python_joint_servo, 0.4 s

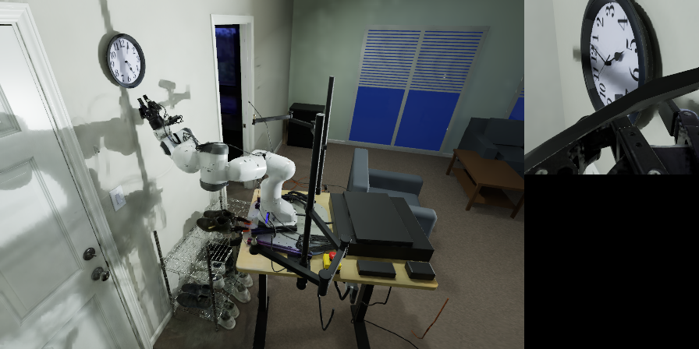R joints -121 -72 92 -113 -122 102 132, 687 -131 653, 43 -8 90, 88 -18 -44, 37. Camera -85 1192 1012, 9 -86 -50, -99 -11 1
arm.servo_j([-2.114, -1.259, 1.600, -1.967, -2.135, 1.781, 2.307])
arm.gripper.move(0.037)

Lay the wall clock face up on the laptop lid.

arm.servo_j([-2.121, -1.246, 1.612, -1.972, -2.142, 1.768, 2.314])
arm.gripper.move(0.036)
